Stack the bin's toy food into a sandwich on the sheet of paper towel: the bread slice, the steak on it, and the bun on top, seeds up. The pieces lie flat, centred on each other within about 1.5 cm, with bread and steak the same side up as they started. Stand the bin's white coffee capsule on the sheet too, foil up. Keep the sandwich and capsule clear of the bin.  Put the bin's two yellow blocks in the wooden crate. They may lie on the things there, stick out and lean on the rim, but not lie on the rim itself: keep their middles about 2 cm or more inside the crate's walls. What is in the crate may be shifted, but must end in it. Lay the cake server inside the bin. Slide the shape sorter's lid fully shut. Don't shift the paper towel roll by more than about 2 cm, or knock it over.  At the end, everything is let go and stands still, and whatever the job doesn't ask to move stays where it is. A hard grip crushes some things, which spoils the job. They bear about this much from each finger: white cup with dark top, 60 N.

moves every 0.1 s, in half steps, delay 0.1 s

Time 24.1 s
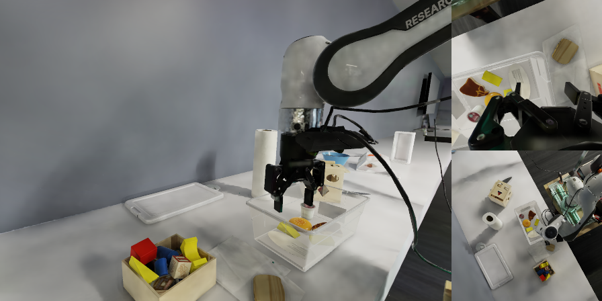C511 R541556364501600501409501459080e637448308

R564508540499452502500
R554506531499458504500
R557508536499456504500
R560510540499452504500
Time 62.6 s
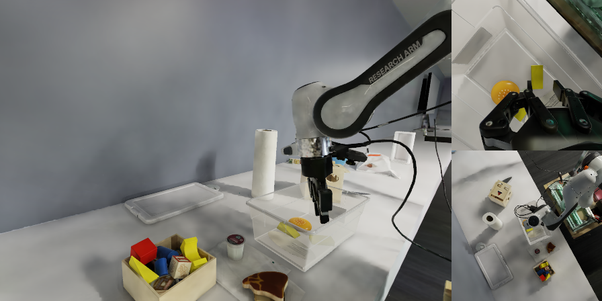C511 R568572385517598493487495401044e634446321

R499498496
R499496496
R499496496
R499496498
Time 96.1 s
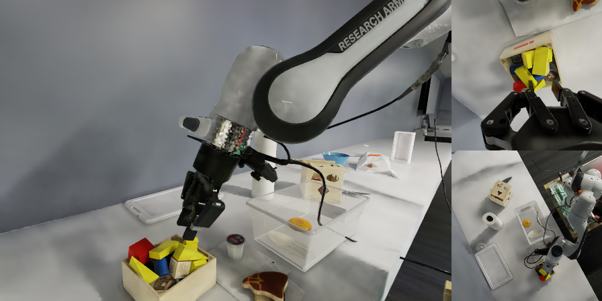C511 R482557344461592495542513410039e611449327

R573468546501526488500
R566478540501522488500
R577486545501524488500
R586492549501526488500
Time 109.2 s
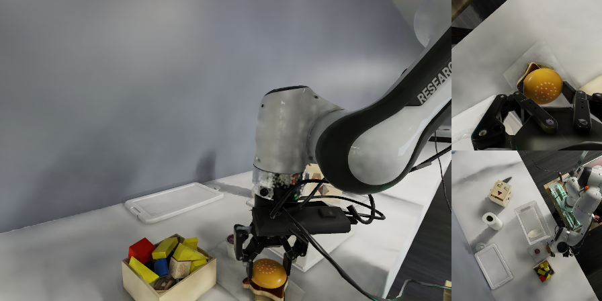C511 R523581342498600506401499487071e619448321

R502516509
R503510511
R503506511507502498490
R503502511507502498490
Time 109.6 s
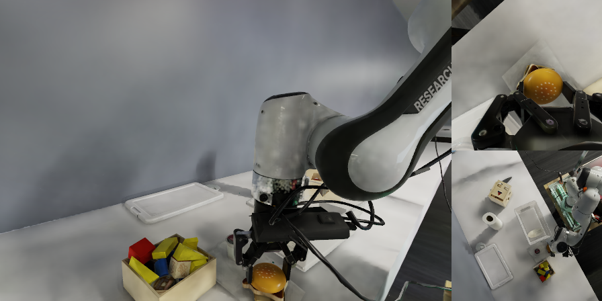C511 R523583342498600506401499487071e618448322

R502500509506502500490
R502498509504504499490
R502498509
R502498507
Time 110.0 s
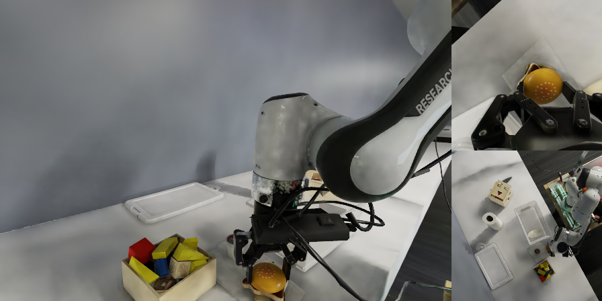C511 R523583343499600507401499487071e617448322

R501498504
hold
hold
hold
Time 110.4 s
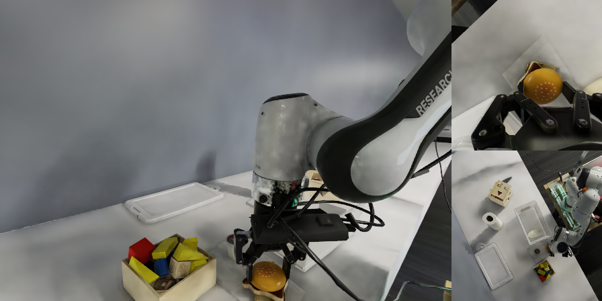C511 R523583344499600508401500488071e617448322

R504498499
R508498500
R508498500
R508498500
R508506500
R508512500
R506512500
R504510501
R500506500500500500517
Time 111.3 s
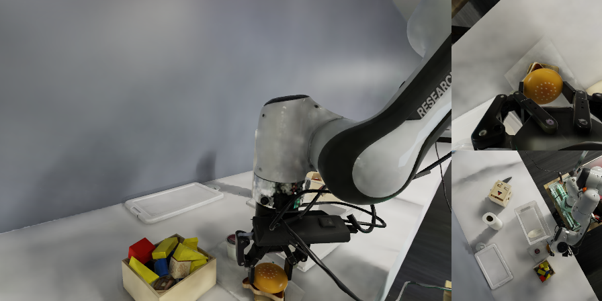C511 R524584344500600508401501488071e617448322

R498506499499500502517
R498506499499500502517
R498506499499500502512
R498506499
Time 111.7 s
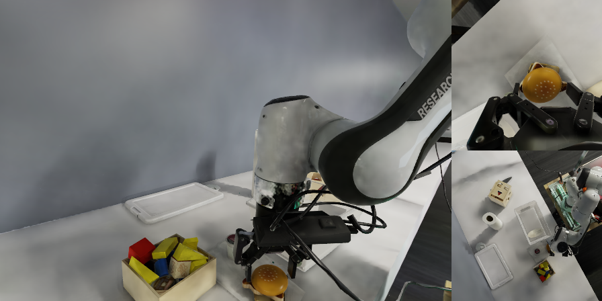C511 R524584344499600508401500488086e617448322

R498504499
hold
hold
hold
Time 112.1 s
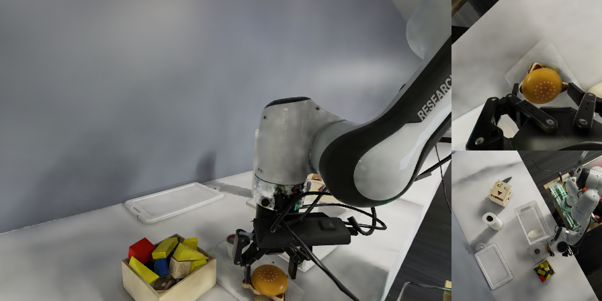C511 R524585344499600508401500488087e617448322

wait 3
R500470500
R500440500
R503394503
R510356503501500496500
R522348510499500496500
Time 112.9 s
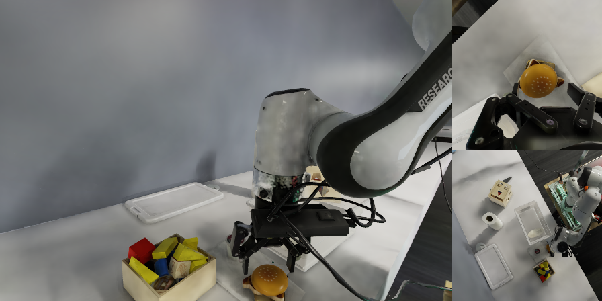C511 R523579345498600509401499490087e620448320

R532358511497502495500
R546384520495502497500
R557404527493502496500
R565426536493500496500
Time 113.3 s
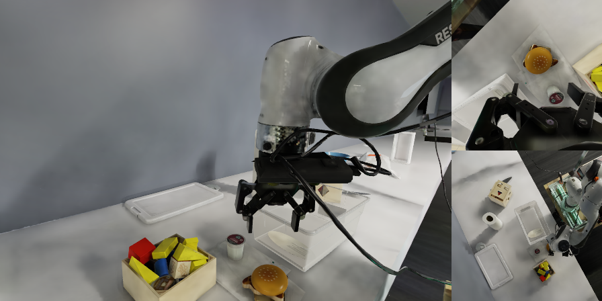C511 R526560350500599511400501493087e631447312

R570438541491500496500
R570448541491500496500
R575458544491502496500
R579468547492502498500
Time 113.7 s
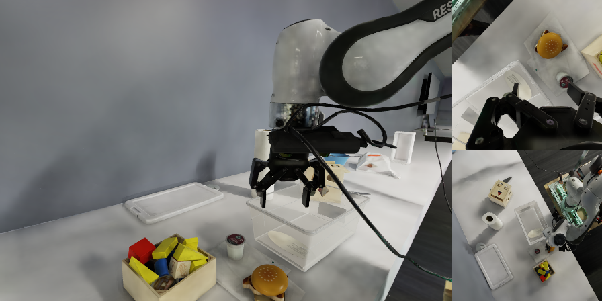C511 R534552359502599510400502495087e637448309

R582474550492500498500
R568480534492498498500
R569482537493498496460
R570484539495500497460
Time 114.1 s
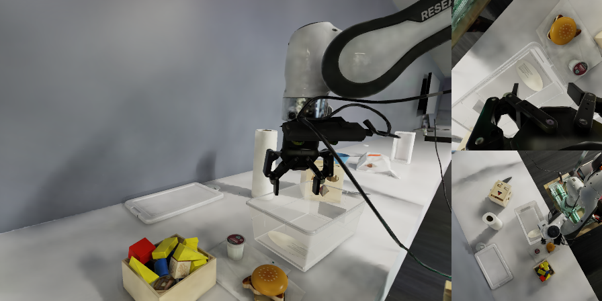C511 R543550369502600509400503498087e641448307

R576484549495500497460
R567486538495498497460
R568486541495498497460
R569486543495498497460
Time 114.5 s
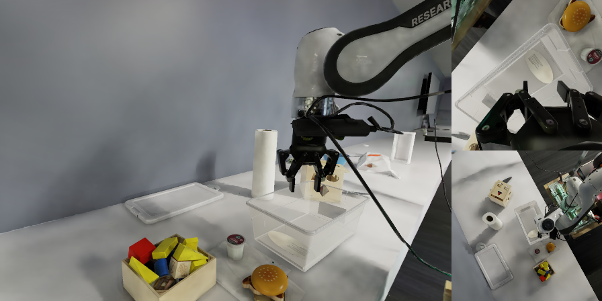C511 R551549377503600508400503500052e642449306

R576486551495500497460
R565486538495498497462
R566486540495498497471
R568486541495498497481
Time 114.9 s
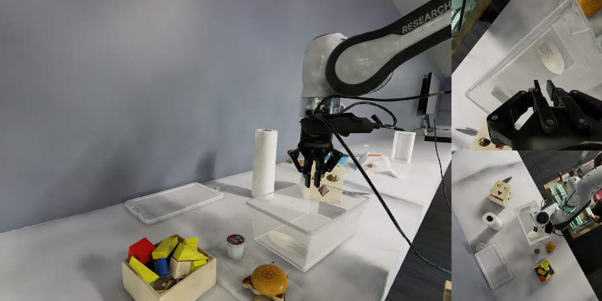C511 R559548386505600507400504503015e643449306

R574486548495500497490
R563486537495498497500
R562486539493498496500
R564486541493498496500
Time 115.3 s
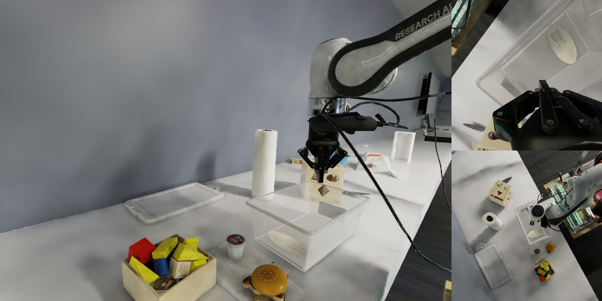C511 R568548395506600507400505505000e643449306

R569484551493500496500
R555484541492498498500
R554484545492498498500
R555486550491498496500
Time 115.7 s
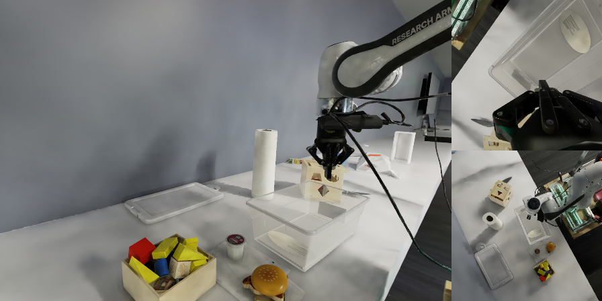C511 R577547403506600507400506507000e643449307

R561486559491500496500
R549488548491500496500
R551490551490500497500
R554490553491498496500
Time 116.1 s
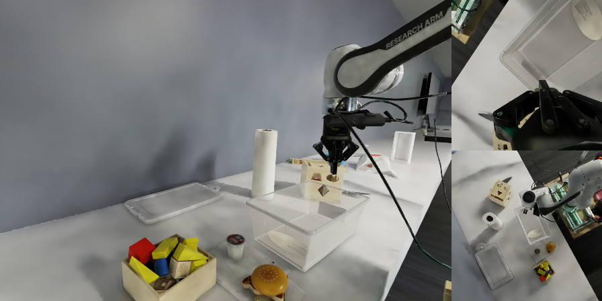C511 R586546412508599507401507510000e641448309

R560488561491500496500
R551488551490498497500
R550488552490498497500
R554488555490498497500
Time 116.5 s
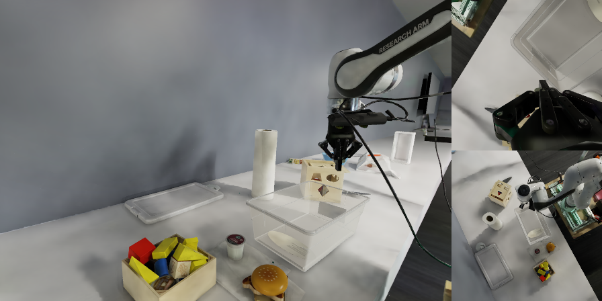C511 R594546420508599506401508512000e639447314

R560486561491500496500
R549488548490500497500
R550488552490500497500
R554488555490498497500
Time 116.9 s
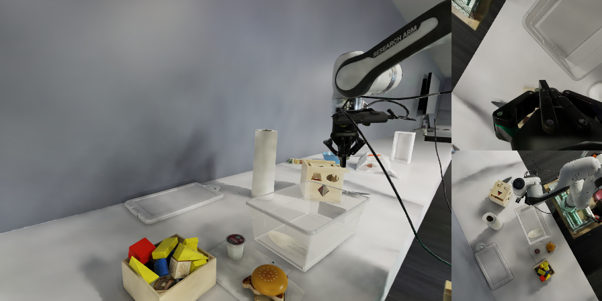C511 R602545429509599505401509514000e637447319

R560488563491500496500
R551488551490498497500
R550488552490500497500
R551488557490500497500
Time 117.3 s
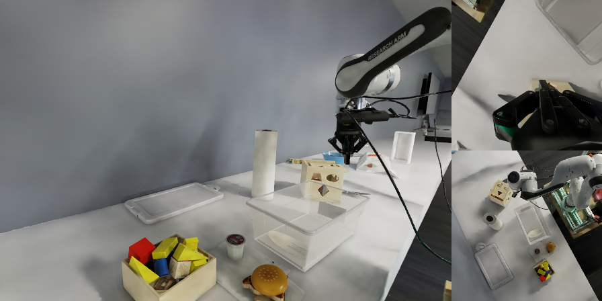C511 R610545438510599504402510516000e635447325

R558488563490500497500
R548488552490498497500
R550492554490498497500
R551492557490500497500
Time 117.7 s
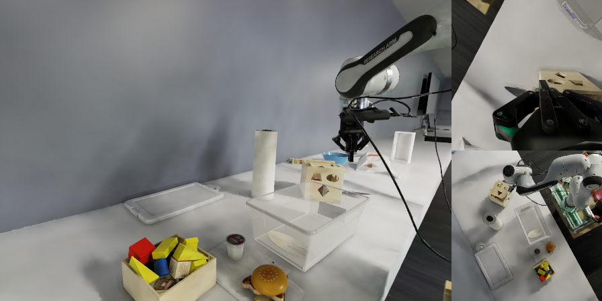C511 R619544447512599503402511518000e634447332

R558494565490500497500
R546494553490500499500
R545502555490500499500
R543512557489500501500
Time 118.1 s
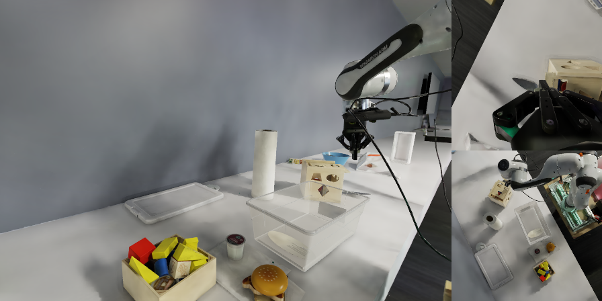C511 R628545456514599502403513520000e632448339

R528510543489498503500
R523520537489498503500
R518526534491500504500
R508518523493498504500
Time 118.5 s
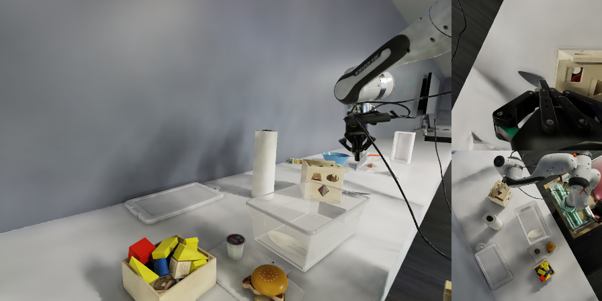C511 R635548462516599500404515521000e630450347

R503524519495498505500
R498526516495498505500
R496528515496498507500
R494522515498498508500
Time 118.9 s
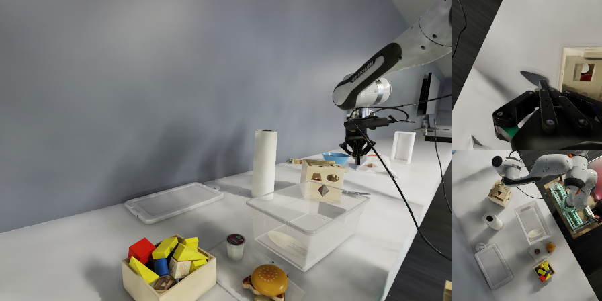C511 R637553464517599497404517522000e629452352

R495520513498496508500
R493516511498496506500
R490514508500496506500
R488514507500496506500
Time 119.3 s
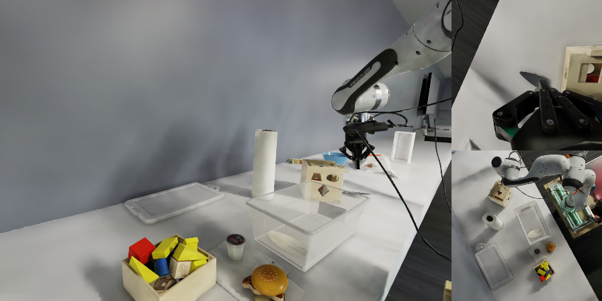C511 R638557465517599497404517522000e628453354

R488514505500496506500
R489516501498496508500
R490514499498496508500
R490508499500496508500
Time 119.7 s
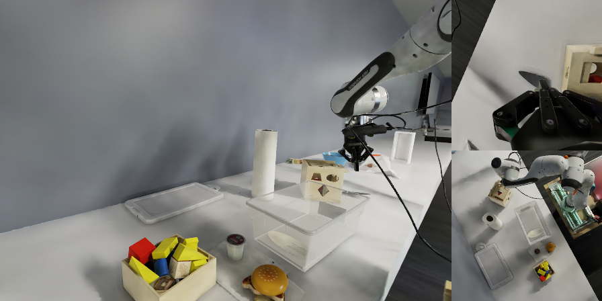C511 R638559466517599497404517522000e628453356

R490502499500496508500
R488498499500496508500
R488498497500496506500
R488498497500496506500
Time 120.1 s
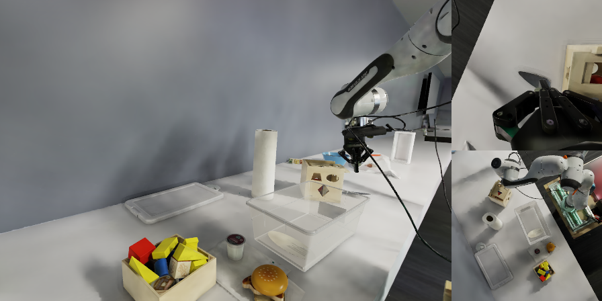C511 R637560466516599497404517522000e627454356

R490496497500498506500
R493496496
R495496497
R497496497
